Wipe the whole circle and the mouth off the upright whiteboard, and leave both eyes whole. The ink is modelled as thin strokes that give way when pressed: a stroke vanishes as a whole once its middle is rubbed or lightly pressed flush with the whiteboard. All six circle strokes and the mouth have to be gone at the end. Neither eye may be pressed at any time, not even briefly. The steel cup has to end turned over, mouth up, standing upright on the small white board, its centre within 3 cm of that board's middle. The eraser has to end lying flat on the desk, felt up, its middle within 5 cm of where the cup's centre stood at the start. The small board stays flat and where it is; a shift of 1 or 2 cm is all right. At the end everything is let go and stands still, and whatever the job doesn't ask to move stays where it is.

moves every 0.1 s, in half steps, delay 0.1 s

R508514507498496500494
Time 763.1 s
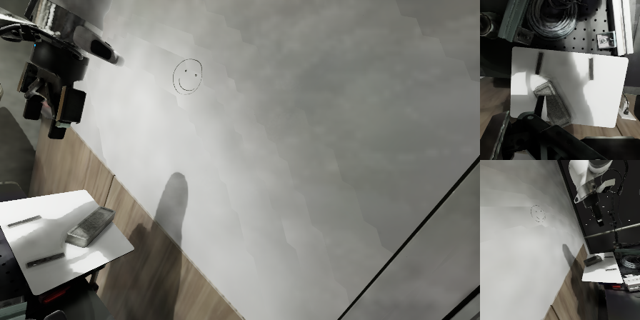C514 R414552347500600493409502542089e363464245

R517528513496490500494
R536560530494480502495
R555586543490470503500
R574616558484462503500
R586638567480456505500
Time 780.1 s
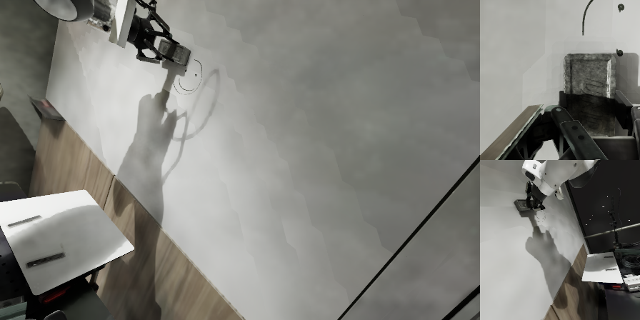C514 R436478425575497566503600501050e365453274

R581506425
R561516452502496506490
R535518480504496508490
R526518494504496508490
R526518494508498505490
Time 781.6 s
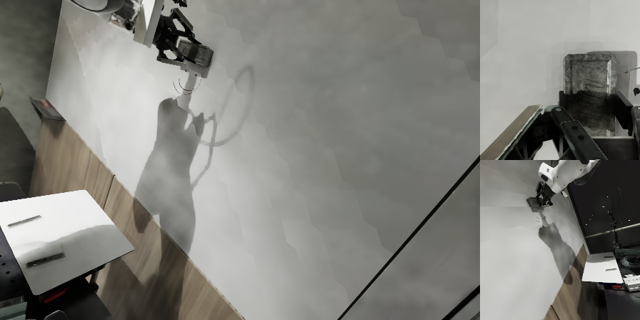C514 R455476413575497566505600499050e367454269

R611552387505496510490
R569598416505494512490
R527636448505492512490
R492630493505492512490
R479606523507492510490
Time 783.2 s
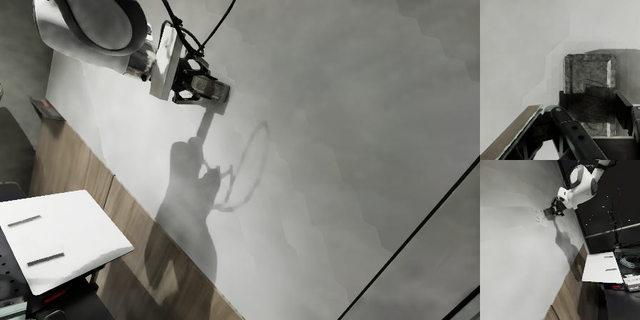C514 R474496401576494565507600502050e376452268

R424576509499494514490
R378562540501496512490
R342546568503496510490
R362530575502496506490
R402524568
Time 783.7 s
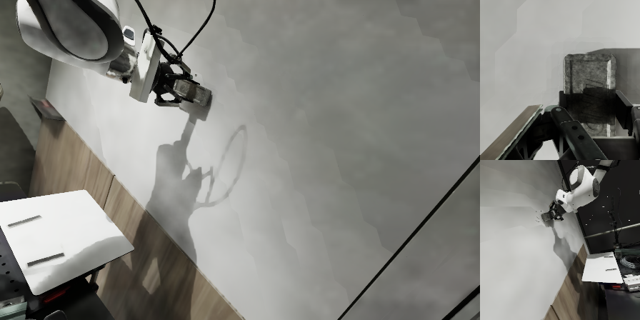C514 R455503411574497567503600502050e377452270

R459522545
R492518533498502506490
R499516518495502508490
R495514510491500513490
R491514513497500508490
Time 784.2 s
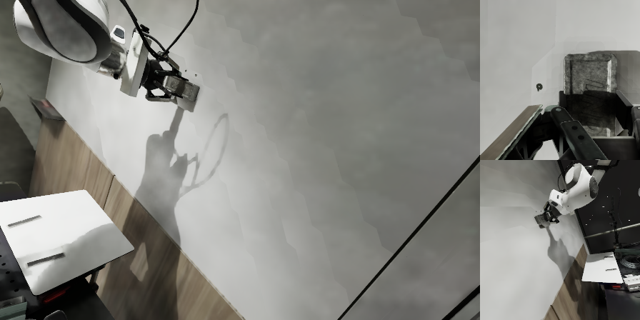C514 R451504417575497566503600501050e377451274

R489516515502498506490
R485516517508498501490
R479518519512498499490
R466518508508496501490
R454516499504494504490
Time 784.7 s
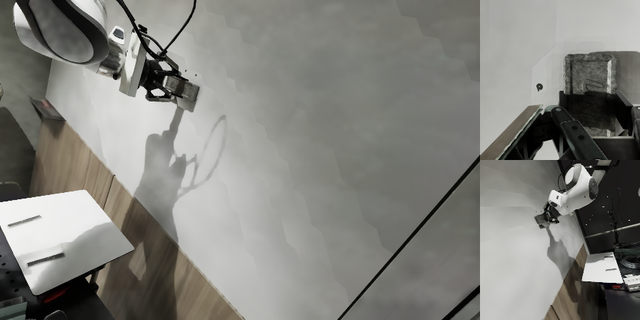C514 R451504417576494565505600502050e377451275

R443520486501494508490
R438522468501496510490
R417536449499498508490
R394548435499498508490
R380556433
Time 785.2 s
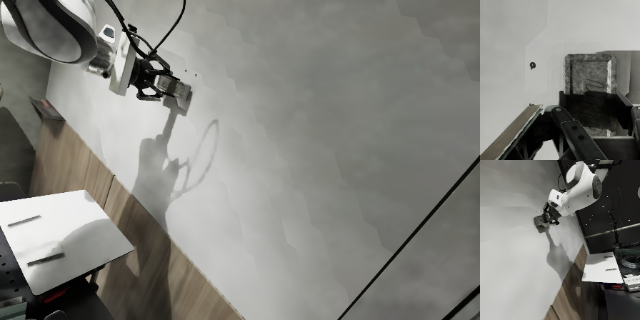C514 R441508417575498567502600501050e376451274

R378558436
R402550444
R427542450
R459526458
R482514463
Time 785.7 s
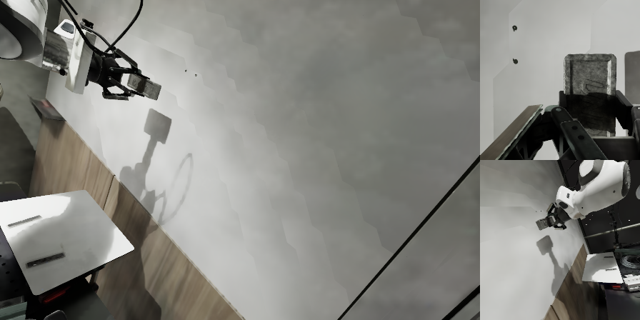C514 R423516413574499567502600500050e373452270

R492508466
R494506468
R494506468
R494506470
R494504472
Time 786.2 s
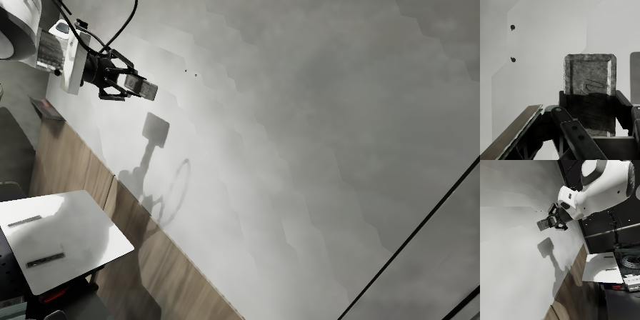C514 R422517411574499567501600500050e373452269

R497500478
R499498486
R502498494
hold
R502504506
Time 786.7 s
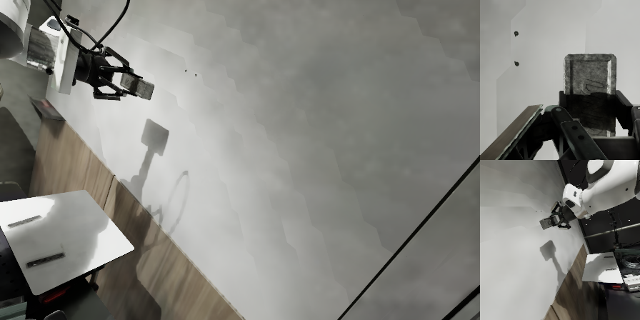C514 R422517408574498567502600501050e373453265

R501504508
R499506508
R499506508
R499504508
R499506508
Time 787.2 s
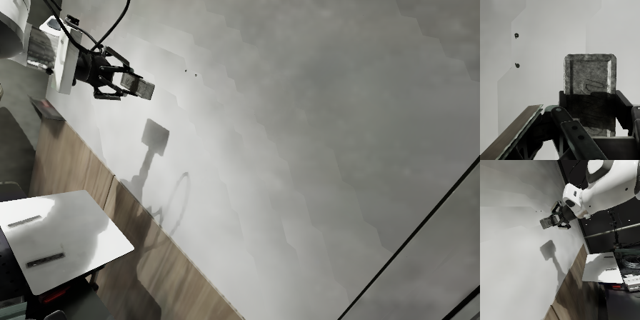C514 R422517408575498567501600502050e373453265

R499504508
R499502508
R500500506
R500498506
hold
